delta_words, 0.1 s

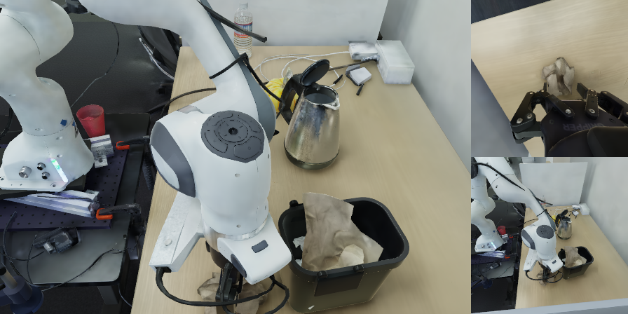R -1 608 313, -1 100 0, 21 0 98, 76. Camera 656, 0 69 72, 100 0 0

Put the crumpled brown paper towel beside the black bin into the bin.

R right 1 down 10 tipright 1 open 12
